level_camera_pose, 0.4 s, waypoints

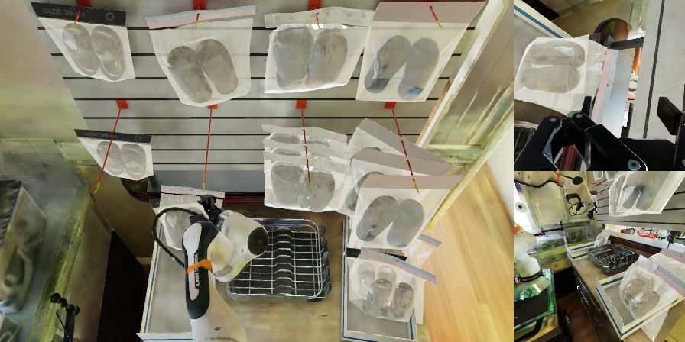R -170 1084 633, -53 60 59, -20 -77 61, 70. Camera 1504, 0 80 59, 100 0 0
R457771408447560559480423561070

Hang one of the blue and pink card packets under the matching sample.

R458795429437520575509406532070
